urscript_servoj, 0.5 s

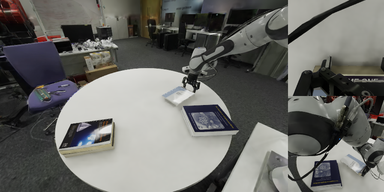R joints -49 59 26 -82 -24 133 -105, 618 -327 6, -1 8 -100, -100 5 1, 87. Camera 228 464 562, 63 -50 -60, -64 -77 -3
servoj([-0.8596, 1.0348, 0.4496, -1.4360, -0.4259, 2.3282, -1.8246])
rq_move(1)

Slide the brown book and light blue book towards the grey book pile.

servoj([-0.8320, 1.0031, 0.4586, -1.4975, -0.4294, 2.3672, -1.7790])
rq_move(0)
